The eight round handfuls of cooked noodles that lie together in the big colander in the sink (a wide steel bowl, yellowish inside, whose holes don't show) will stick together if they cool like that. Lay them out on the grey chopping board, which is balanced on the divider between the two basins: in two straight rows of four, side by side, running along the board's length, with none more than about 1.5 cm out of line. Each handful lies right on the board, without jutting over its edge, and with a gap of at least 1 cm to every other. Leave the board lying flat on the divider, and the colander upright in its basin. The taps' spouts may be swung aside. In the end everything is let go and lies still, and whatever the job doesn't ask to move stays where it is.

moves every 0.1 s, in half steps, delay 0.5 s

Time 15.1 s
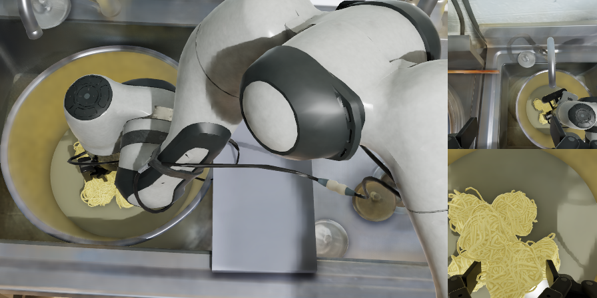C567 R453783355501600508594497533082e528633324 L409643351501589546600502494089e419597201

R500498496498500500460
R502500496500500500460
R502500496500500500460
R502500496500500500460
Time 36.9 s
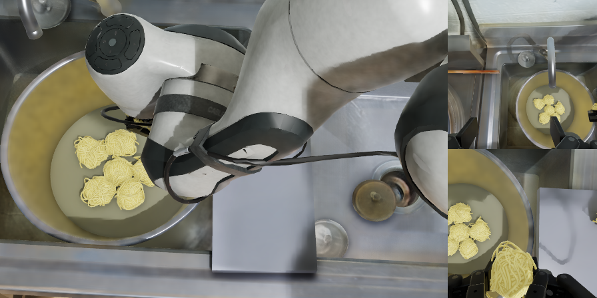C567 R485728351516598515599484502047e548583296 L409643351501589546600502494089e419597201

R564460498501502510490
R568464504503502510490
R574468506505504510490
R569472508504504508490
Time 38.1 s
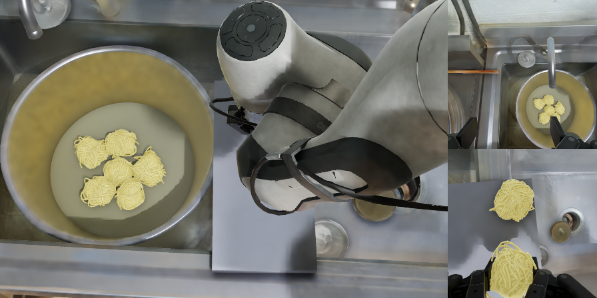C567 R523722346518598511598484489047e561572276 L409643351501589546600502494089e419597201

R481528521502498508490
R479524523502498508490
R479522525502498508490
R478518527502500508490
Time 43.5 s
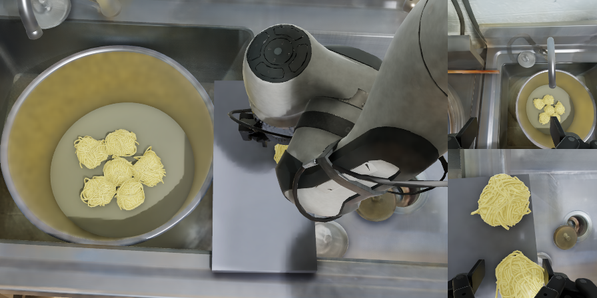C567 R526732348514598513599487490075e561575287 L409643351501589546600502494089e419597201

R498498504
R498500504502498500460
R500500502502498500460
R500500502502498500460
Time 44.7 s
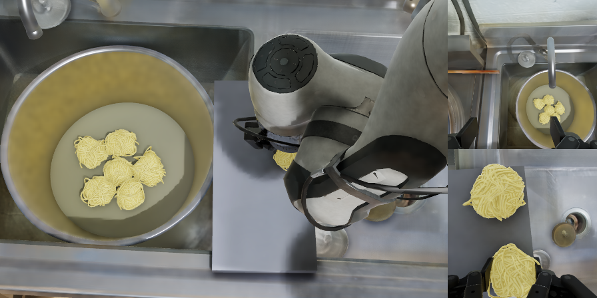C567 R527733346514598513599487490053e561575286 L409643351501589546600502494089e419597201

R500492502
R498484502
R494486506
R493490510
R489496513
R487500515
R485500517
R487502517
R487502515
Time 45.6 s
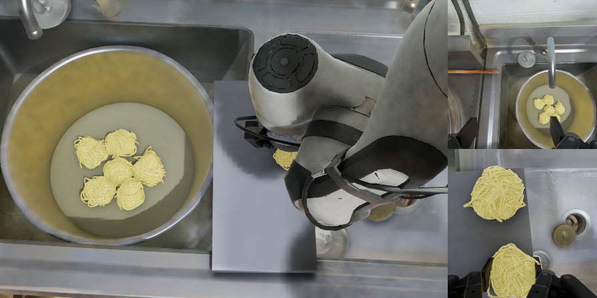C567 R527733346514598514599488490053e561575286 L409643351501589546600502494089e419597201

R489502513
R489504511
R489504511
R490504509
R492506506
R494508502
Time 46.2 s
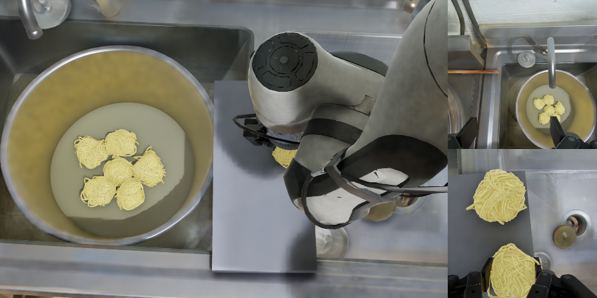C567 R527732347514598514599488490053e561575286 L409643351501589546600502494089e419597201

R496508498
R498506496
hold
hold
hold
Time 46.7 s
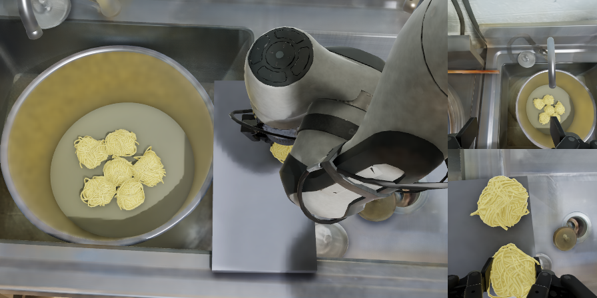C567 R526732348514598515599488489053e561575286 L409643351501589546600502494089e419597201

R502496500
R502496500
R502496500
R502496502
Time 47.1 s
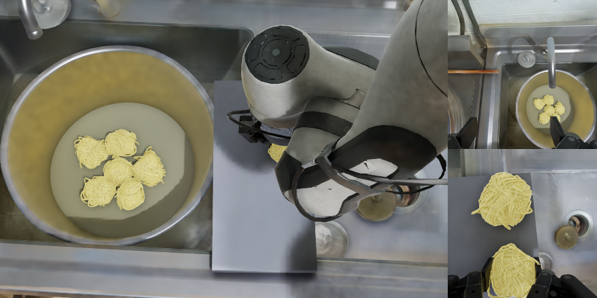C567 R525733348514598513599487490053e561576288 L409643351501589546600502494089e419597201

R504496502
R504496502
R504496502
R504496502500500498514
R504496502500500498513
R502496502500500500513
R502496502502500500507
R502498500
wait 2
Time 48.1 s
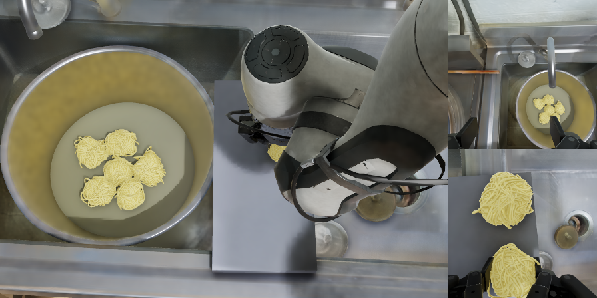C567 R525733348514598513599487490056e561576288 L409643351501589546600502494089e419597201

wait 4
R502482496
R502464496
R502428496
R504398494
R492388494498492498500
R480390493498486498500
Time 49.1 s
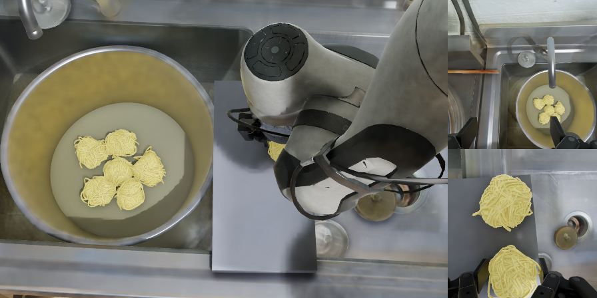C567 R525732349514598513599487490066e561576287 L409643351501589546600502494089e419597201

R453426491496472498505
R429460490492460500505
R409490491488454501507
R396508498484450501500
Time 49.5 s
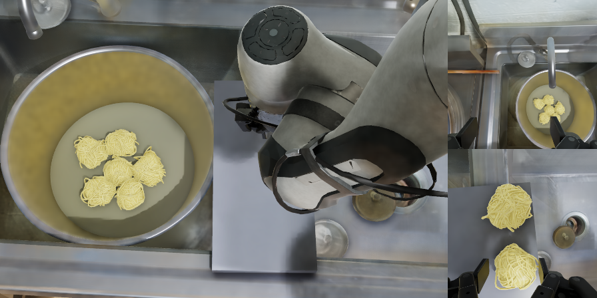C567 R524724350514598513599487490066e561573279 L409643351501589546600502494089e419597201

R390520504482450501506
R384530509480450501500
R386542511478448501506
R391548512478448499500
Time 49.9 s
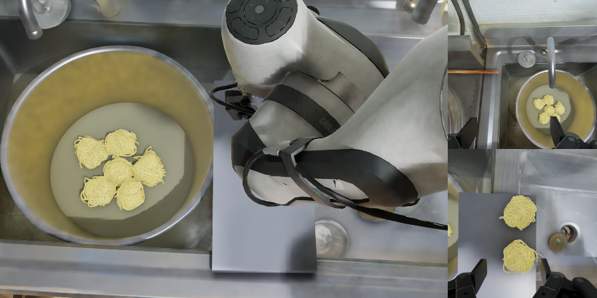C567 R520711349515598516599484504071e562571267 L409643351501589546600502494089e419597201

R397556514480446499506
R399558516482446497500
R405564515484446497506
R407566515484446497500
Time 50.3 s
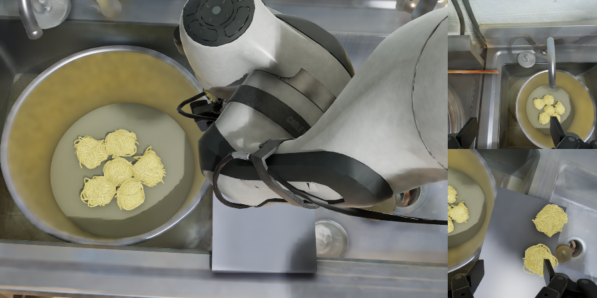C567 R507710349512598517594483530077e560571270 L409643351501589546600502494089e419597201

R413572515484446497500
R417576515482446497500
R421584515482446497500
R423588516484446497500
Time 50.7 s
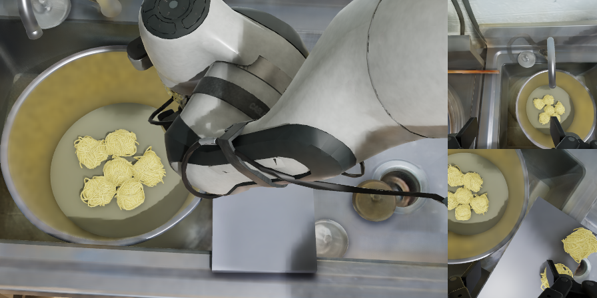C567 R495714350510599513582485555083e556574280 L409643351501589546600502494089e419597201

R427596516484448497500
R431602514484448497500
R437608514484446497500
R441612515486446497500
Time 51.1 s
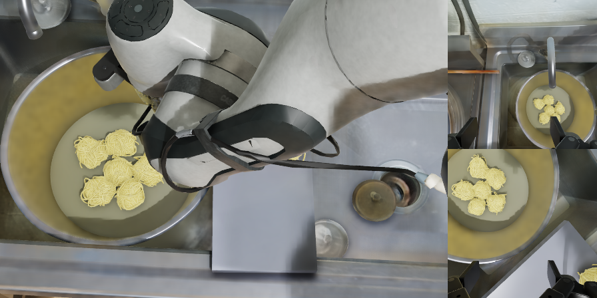C567 R485721351508599511564486576086e552579291 L409643351501589546600502494089e419597201

R445618517486446495500
R449622517486446495500
R451626517486446495500
R453628517486448495500
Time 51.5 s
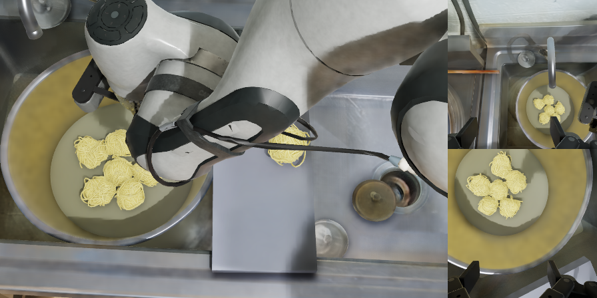C567 R478729353507599508544489589086e548585300 L409643351501589546600502494089e419597201

R457628515488450495500
R461622514490456497500
R467610512490462497500
R474586507492474496500
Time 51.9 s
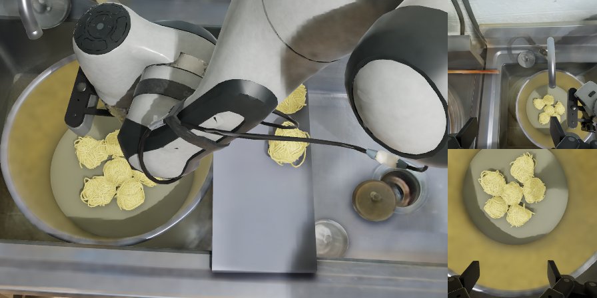C567 R471742354507600505515494599086e543597311 L409643351501589546600502494089e419597201

R480574507494482496500
R484568507496486496500
R488564505498488496500
R490564503498490496500
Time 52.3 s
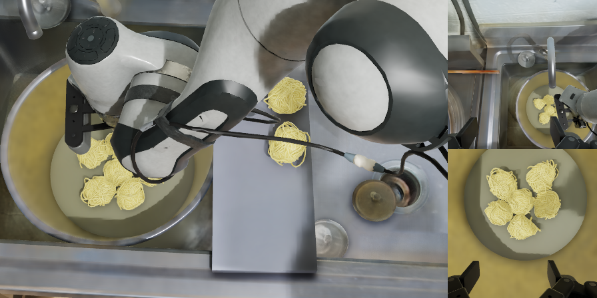C567 R466755356507600502491499600086e539608319 L409643351501589546600502494089e419597201

R492564500496492496500
R492562500496492496500
R492562500496492496500
R494560500496492496500
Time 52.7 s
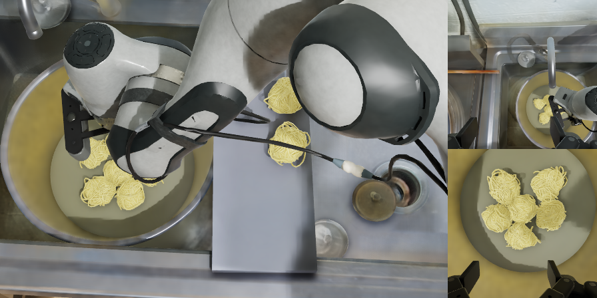C567 R463762357507600501482501598086e537615322 L409643351501589546600502494089e419597201

R494558498498492496500
R496552498498494496500
R498546496498496496500
R498542496498496496500
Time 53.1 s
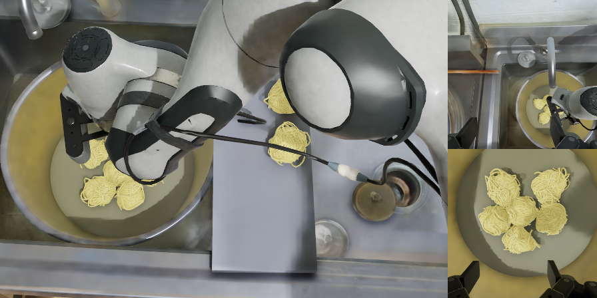C567 R462765358507600501480501598086e535617323 L409643351501589546600502494089e419597201

R500540496
R500540496
R500538496
R498528498
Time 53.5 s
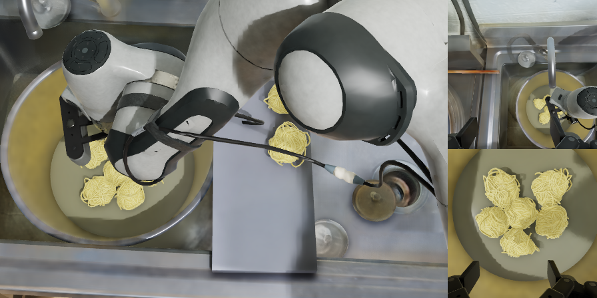C567 R462767358508600501478501598086e534620324 L409643351501589546600502494089e419597201

R498516500
hold
R500494502
R502490502
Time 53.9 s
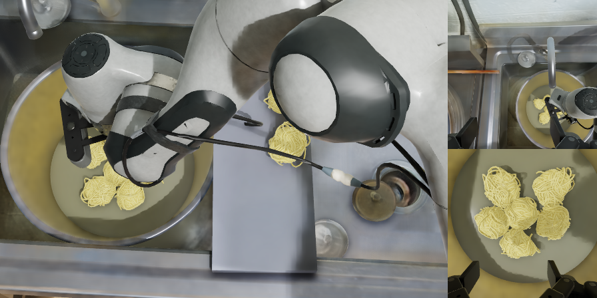C567 R462770358509600500477502597086e533621324 L409643351501589546600502494089e419597201

R502490498
R504492496
R504492496
R504492496
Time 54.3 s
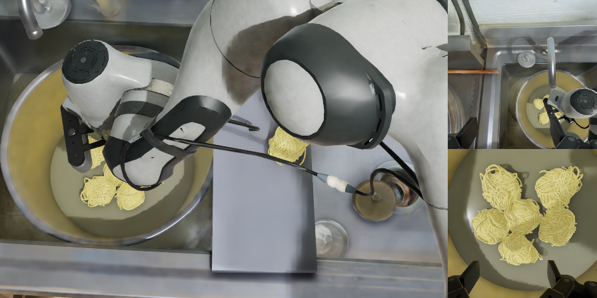C567 R461774358509600500477503597086e532625324 L409643351501589546600502494089e419597201

R504492496
R504492496
R504492496
R504494494
R504496494
R504498494
R504500494
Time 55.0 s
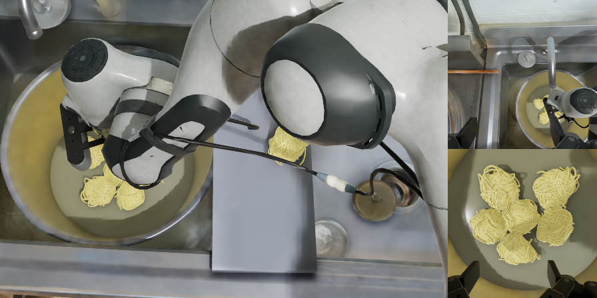C567 R461773359509600500477502597086e532625324 L409643351501589546600502494089e419597201

hold
hold
hold
hold
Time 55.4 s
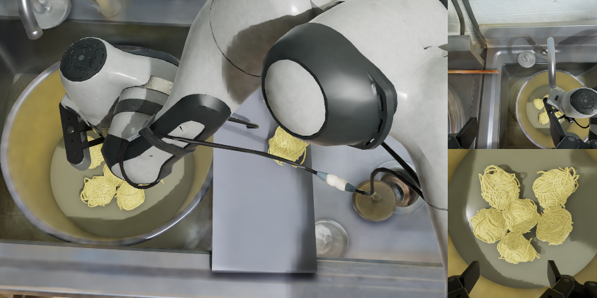C567 R461773358509600500476502597086e532624324 L409643351501589546600502494089e419597201

hold
R500528504
R502554506
R504574506
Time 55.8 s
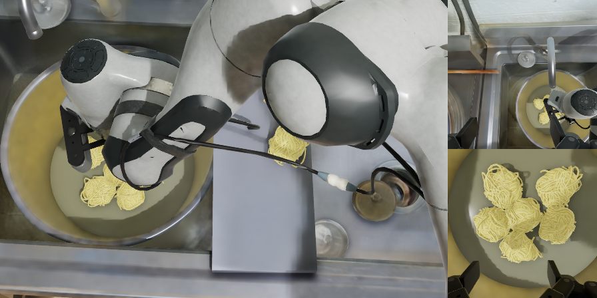C567 R462773358510600500476502597086e532624324 L409643351501589546600502494089e419597201

R500588506
R492578506
R485572511
R481564515
R481558517
R481554517
R483546517
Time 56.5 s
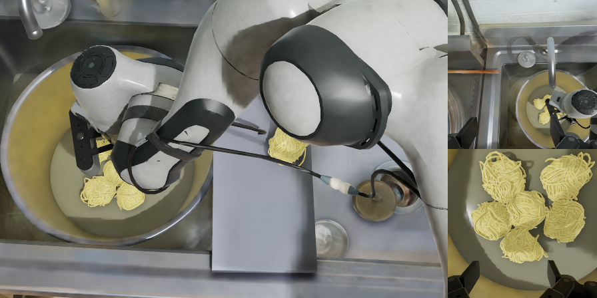C567 R465778357510599498477504597086e532627325 L409643351501589546600502494089e419597201

R483544517
R485542515
R487544515
R487546513
